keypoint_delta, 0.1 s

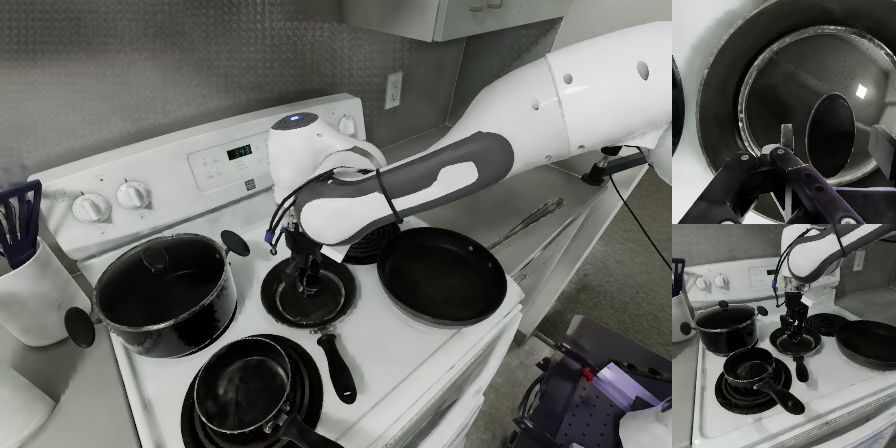R -58 530 444, 1 100 -2, -40 -1 -92, 60. Camera 589, 0 64 76, 100 0 0

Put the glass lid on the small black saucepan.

R504503499504499507496501500
